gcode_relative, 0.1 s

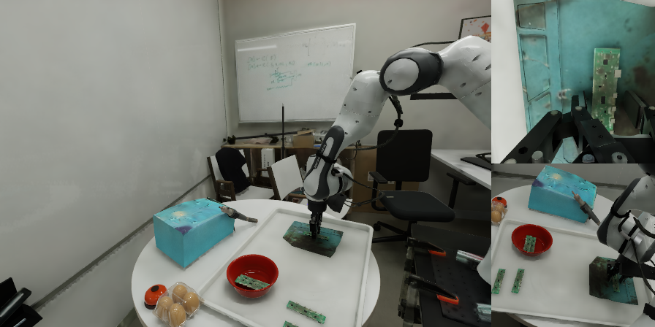R 523 -153 21, 0 0 -100, -2 100 0, 45. Camera 302 740 590, 50 -82 -27, -86 -51 -5

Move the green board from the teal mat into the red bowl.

G91 G1 X0.0 Y0.0 Z0.0 A0.0 B0.0 C0.0 S40.4
